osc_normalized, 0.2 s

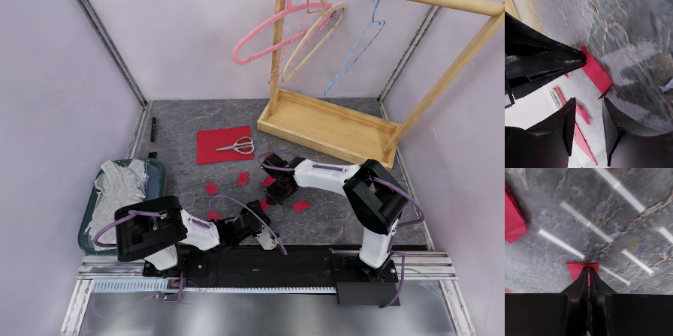R 236 -10 15, 12 12 -99, -75 -64 -17, 0. L 207 40 31, 61 -53 -59, -47 35 -81, 27. Camera -99 27 857, 49 4 -87, 3 -100 -3

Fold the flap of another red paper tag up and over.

[0.000, 0.000, 0.000, 0.000, 0.000, 0.000, 1.00, -0.001, 0.000, -0.004, 0.000, 0.000, 0.000, 0.52]
